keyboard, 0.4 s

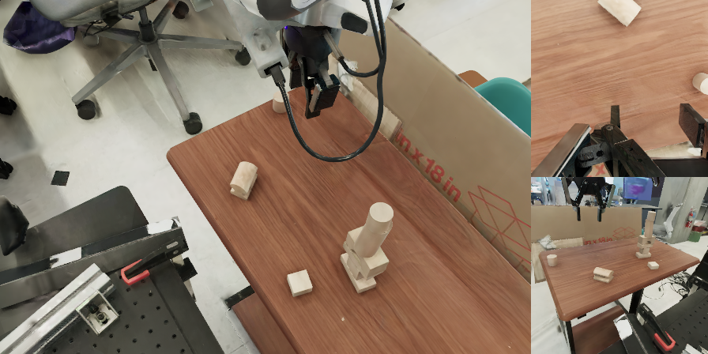R 58 579 541, -2 100 2, -35 -3 94, 58. Camera 733, 0 82 57, 100 0 0

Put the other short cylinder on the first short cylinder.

> a16 f32 w47
